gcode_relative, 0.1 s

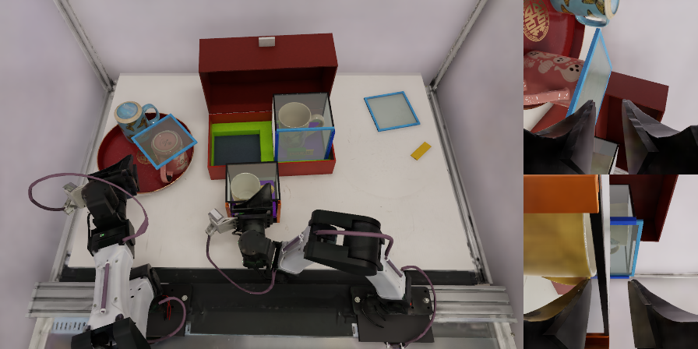R 252 16 127, 100 7 -1, 1 0 100, 38. L 301 368 183, 91 28 -31, 30 9 95, 28. Camera -174 9 981, 49 2 -87, 1 -100 -1

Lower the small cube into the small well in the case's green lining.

T1 G91 G1 X0.2 Y0.6 Z-0.2 A0.0 B0.0 C0.0 S38.0
T2 G91 G1 X0.0 Y0.0 Z0.0 A0.0 B0.0 C0.0 S28.2
